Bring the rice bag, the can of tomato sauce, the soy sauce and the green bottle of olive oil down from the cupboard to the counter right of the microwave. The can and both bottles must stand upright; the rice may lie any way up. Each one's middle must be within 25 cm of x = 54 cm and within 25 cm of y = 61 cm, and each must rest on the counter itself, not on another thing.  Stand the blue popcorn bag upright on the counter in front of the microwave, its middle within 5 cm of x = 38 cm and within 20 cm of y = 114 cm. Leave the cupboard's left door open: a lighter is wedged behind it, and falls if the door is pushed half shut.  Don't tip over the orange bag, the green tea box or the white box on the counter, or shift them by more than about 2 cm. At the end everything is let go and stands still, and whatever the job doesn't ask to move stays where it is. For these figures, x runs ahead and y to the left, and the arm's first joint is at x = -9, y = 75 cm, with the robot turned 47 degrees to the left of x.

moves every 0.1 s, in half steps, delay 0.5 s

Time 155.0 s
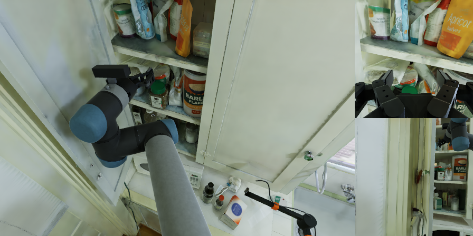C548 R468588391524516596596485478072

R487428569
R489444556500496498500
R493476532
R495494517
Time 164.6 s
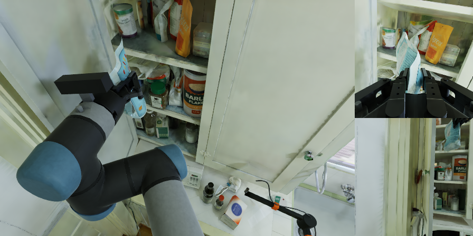C548 R469573352518514597597483484020

R471626582500496500490
R469646582
R470664580500496500490
R473682571498496500490
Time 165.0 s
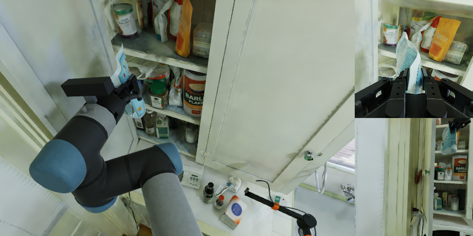C548 R466583360518514597597483484020

R477694560
R481702548498496498490
R487708532
R492710515500494500490
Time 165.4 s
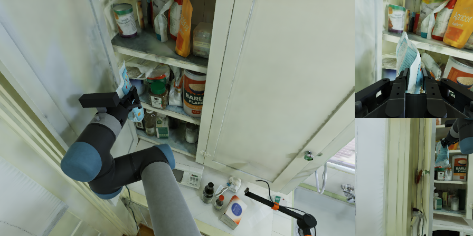C548 R461604373516513598598483486020

R499708496
R505704479500496500490
R510694464498496500490
R512680451
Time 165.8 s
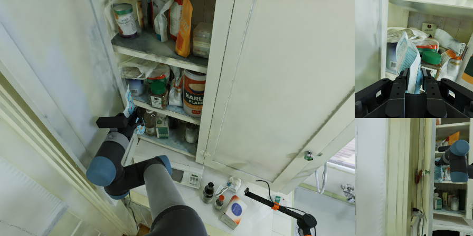C548 R457639384514514598598483488020

R517664441498496500490
R518650434
R521632430500496498490
R519614430
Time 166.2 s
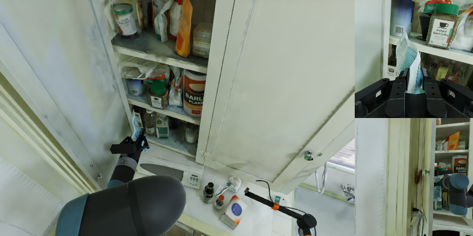C548 R457676382511514598598483491020

R520596434
R517578441500498500490
R514560449
R510542460
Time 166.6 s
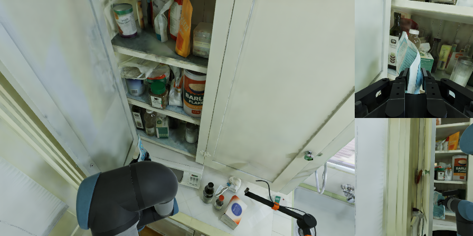C548 R460709370509514599598483493020

R506526477
R502514489
R502506498
hold
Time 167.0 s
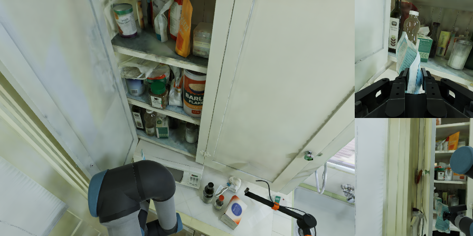C548 R464723359508513599598483495020

hold
hold
hold
hold
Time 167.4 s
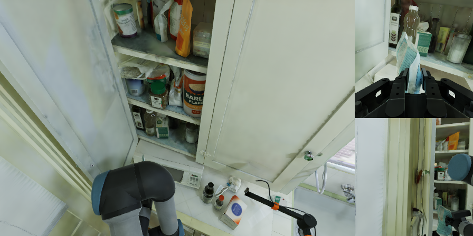C548 R464726356508513599598483495020

R497516509498496500490
R495558535498490500490
R494616566498484500490
R499670585500478500490
R509706582500472500490
R518724564500470500490
R524722535500470500490
R524698508500474500490
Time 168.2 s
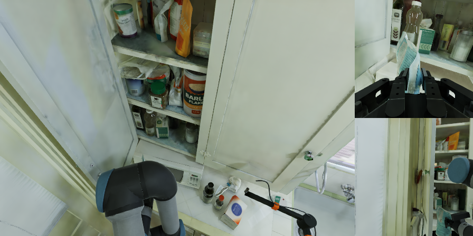C548 R464736361502514599599483500020

R521658491500478500490
R512600486500486500490
R505544491
R502510498
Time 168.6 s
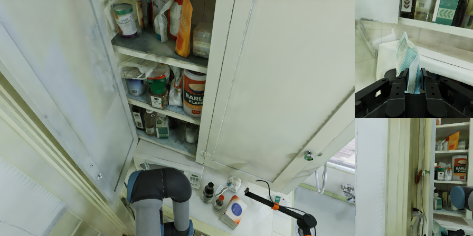C548 R466775374484514598597483518020

hold
hold
hold
hold
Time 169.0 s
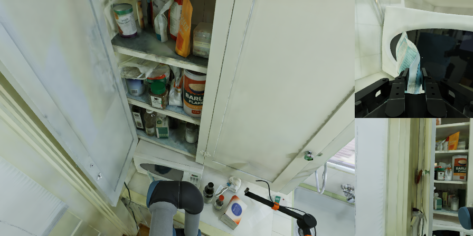C548 R469797372474514596594483528020

R500498502500500500540
R500498502500500500540
R500498502500500500540
R500498502500500500531
R500498502500500500519
R500500502500500500507
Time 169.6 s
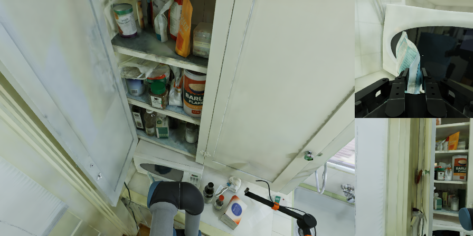C548 R469797372474514596594483528020

hold
hold
hold
R502478488498500500500
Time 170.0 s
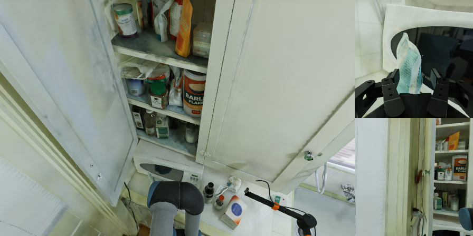C548 R469796372474514596594483528060

R506454477494500501500
R509434468492502501500
R509430470490502502500
R508422472492502501500
R508416474492500501500
R508398476492500501500
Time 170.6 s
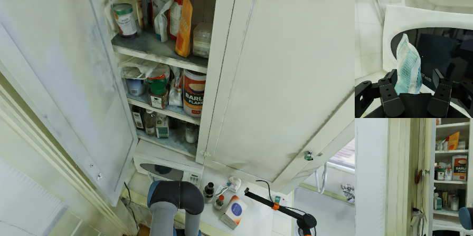C548 R469794371474515595594483528060

R509384478492502503500
R509374478492502503500
R507374479492502503500
R509374480492500503500
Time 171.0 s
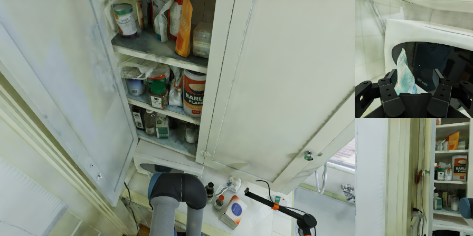C548 R471781365475520595595486528060

R507374483492502503500
R508374487492502503500
R507374491494502503500
R510374496494500503525
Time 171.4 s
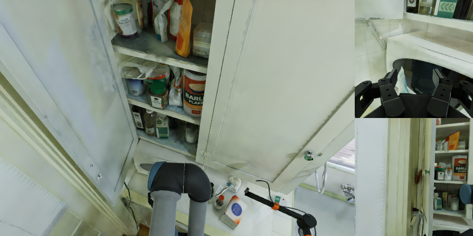C548 R472758361475526593595489528060

R510374498494500503525
R509372503494500503525
R507372507496500503512
R508374511
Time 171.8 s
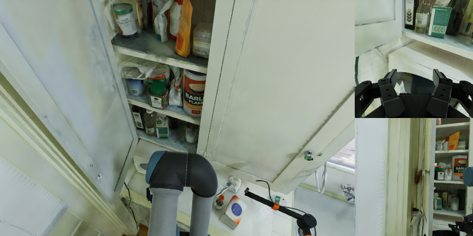C548 R473737358475529592596492528060

R508374513498500502500
R508374515
R508374515496500503500
R508374515
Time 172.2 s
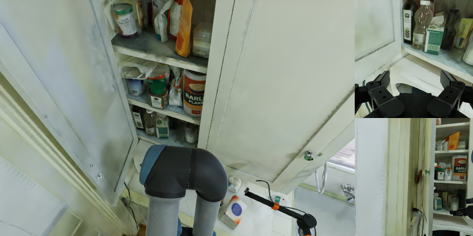C548 R475711358475532591596495528085

R508374515496500501500
R509372517
R509372517498500502500
R507372517498498502500
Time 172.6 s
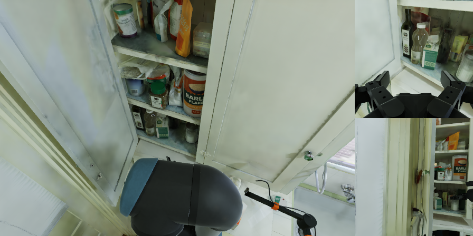C548 R477688361474533591596496528085

R507374517496498503500
R504374524
R502376528
R496378539498500500500
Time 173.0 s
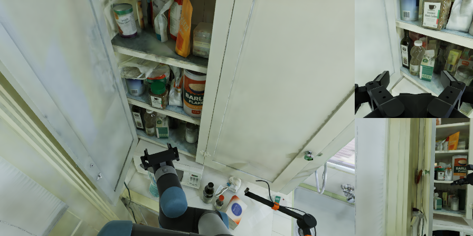C548 R478665364474535590596497529085

R491380544
R485384555
R481388558498498500500
R476394567
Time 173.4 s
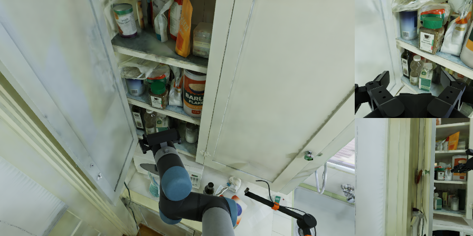C548 R479643368473537589596499529085

R473398571
R472404577498498500500
R470406578
R470406578
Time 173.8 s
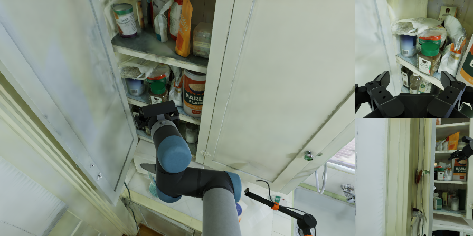C548 R477621377473538588595500530085

R470408578498498498500
R470408578
R470408578
R474426563
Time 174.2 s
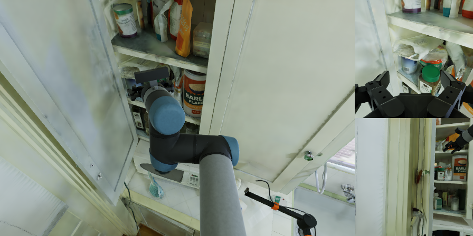C548 R473605388471539588595500531085

R480442552498500500500
R488472528
R494492515
R498506502
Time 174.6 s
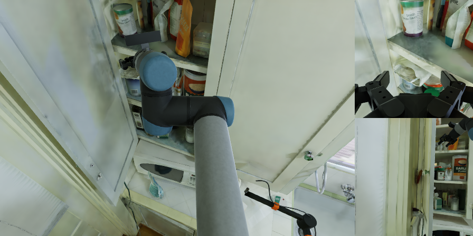C548 R468587402471540587595500532085

R498504502
R498504502
hold
hold
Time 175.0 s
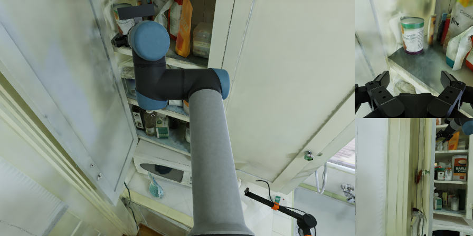C548 R465577410471540587595500532085

hold
hold
R497498509
R493494530
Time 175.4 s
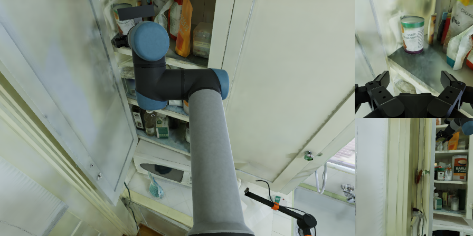C548 R465577410471540587595500532085

R485492561
R478492589498500500500
R473494608
R466502617
R462512617498500498500
R459522610
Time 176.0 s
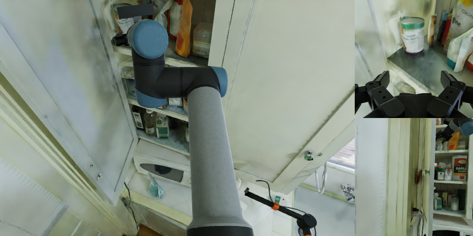C548 R464577414471540587595500532085

R459528598
R462530581
R471526559
R481520535
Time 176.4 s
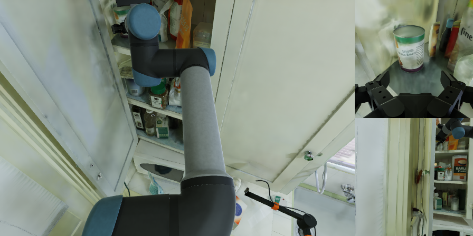C548 R458577436471541586595500532085

R492510515
R499504504
hold
hold
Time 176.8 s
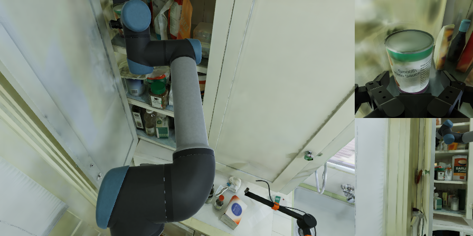C548 R451581451471542586595500532085

hold
R500500500500500500460
R500500500500500500460
R500500500500500500460
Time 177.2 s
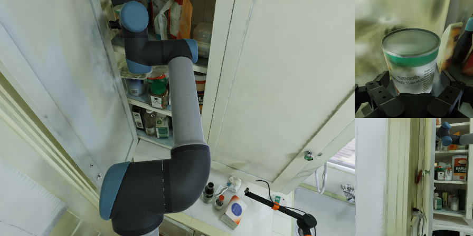C548 R450583453471542586595500532085

R500500500498500500460
R500500500498500500460
R500500500500500500460
R505494491
R507488483
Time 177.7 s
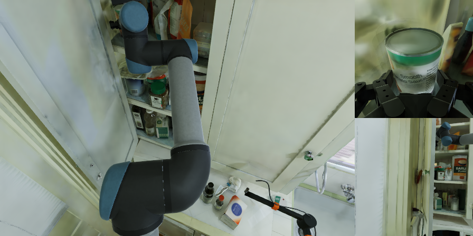C548 R450583453471542586595500532071

R508482476
R508476474
R505478481
R504480487
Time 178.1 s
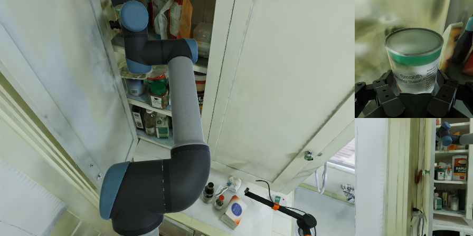C548 R450583453471542586595500532071

R501484494
R501484494
R501484494
R501484494
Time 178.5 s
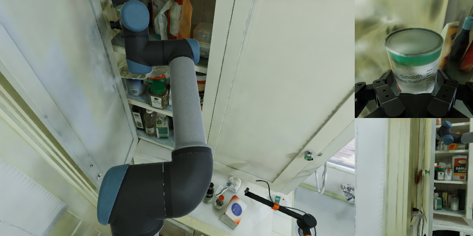C548 R451581450471543585595500532071

R499488496
R500492498
R500494498
R500496498
hold
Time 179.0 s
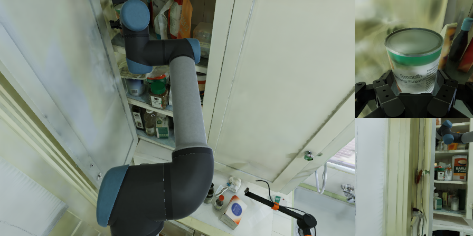C548 R451581449471543586595500532071

hold
hold
R501498496
R507496483498506500490
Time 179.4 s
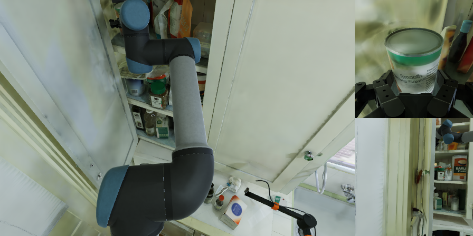C548 R451580449471542586595500532071

R516494461496516501490
R524494437494526501490
R533494416494532499490
R544494394494538499490
R552500372494542499490
R562506354496546501490
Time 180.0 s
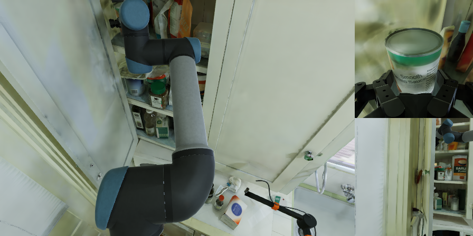C548 R453579446474543586596501529071

R567512339500546500490
R572518332502546500490
R572524330504544497490
R569528337504540497490
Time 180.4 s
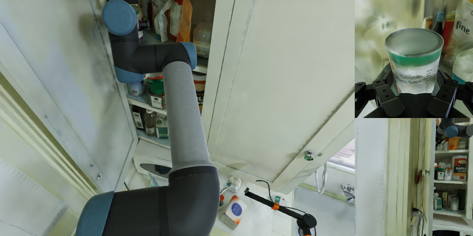C548 R460578428495547588600501506071

R565530350506536497490
R557528373506530497490
R543524404504522497490
R527518441502514500490
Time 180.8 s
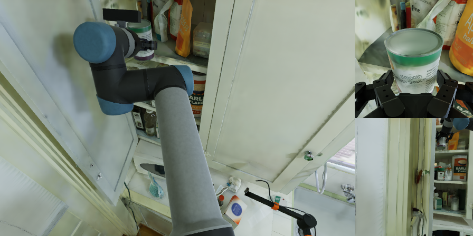C548 R471580402517546587598501480071

R510510474
R501506496
R498504500
R500504502
